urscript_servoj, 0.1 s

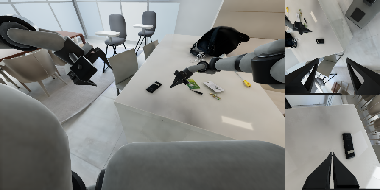R joints -74 26 -96 -35 36 -64 -60, 531 -132 63, -12 64 -76, 72 59 38, 2. L joints -77 106 -60 -129 5 -42 -53, 360 203 264, 27 -44 -86, -50 70 -51, 79. Torso joints 640. Base. Camera 63 61 459, 71 -1 -71, -2 -100 0
servoj([-1.2947, 0.4525, -1.6670, -0.6062, 0.6261, -1.1091, -1.0470]) # right
rq_move(249) # right
servoj([-1.3388, 1.8431, -1.0531, -2.2459, 0.0925, -0.7244, -0.9299]) # left
rq_move(30) # left
set_torso([0.640])
set_base([0.000, 0.000, 0.0000])

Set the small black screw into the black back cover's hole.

servoj([-1.2940, 0.4853, -1.6751, -0.6832, 0.7148, -0.9992, -1.0469]) # right
rq_move(255) # right
set_base([0.000, 0.000, 0.0002])
